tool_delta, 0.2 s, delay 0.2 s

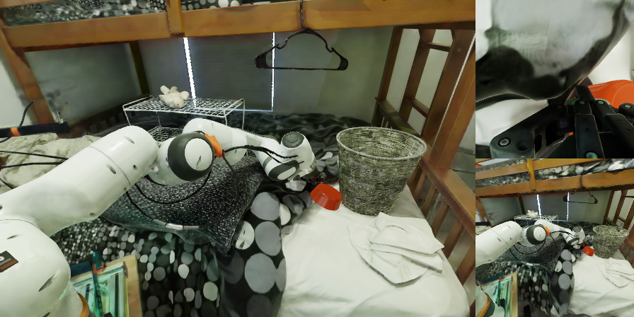R 297 601 837, 40 81 43, 86 -18 -47, 2. Camera 669, -3 48 87, 100 6 0

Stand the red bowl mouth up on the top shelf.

R491513507498501497501
